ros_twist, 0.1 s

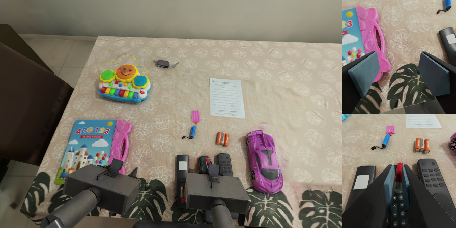R 472 -55 63, 72 -4 -69, -6 -100 -1, 10. L 449 214 100, 48 -14 -87, -26 -97 1, 59. Camera 374 65 608, 48 1 -88, 2 -100 0

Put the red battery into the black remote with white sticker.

right_twist: {linear: {x: -0.181, y: 0.084, z: 0.004}, angular: {x: 0.03, y: 0.17, z: 0.27}}
right_gripper: {position: 0.000}
left_twist: {linear: {x: 0.000, y: 0.000, z: 0.000}, angular: {x: 0.00, y: 0.00, z: 0.00}}
left_gripper: {position: 0.057}
